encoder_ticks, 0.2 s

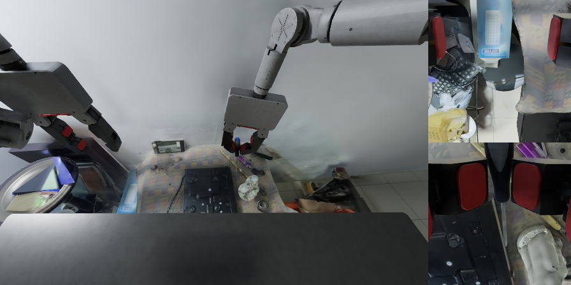R joints 24 97 125 47 -25 71 38, 507 -111 98, -2 9 -100, -15 -98 -9, 3. L joints -166 -68 124 -99 -81 141 -69, 457 421 198, -1 -2 -100, 0 -100 2, 106. Torso joints 386. Base. Head 0 52. Camera 139 -1 637, 61 -1 -79, -1 -100 1
2319,3148,3469,2587,1762,2850,2479,3,164,1279,3459,926,1124,3647,1268,106,386,0,0,2048,2048,2638

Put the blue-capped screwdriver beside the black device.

2301,3162,3480,2561,1760,2855,2595,0,164,1279,3459,926,1124,3647,1268,106,386,0,0,2048,2048,2638
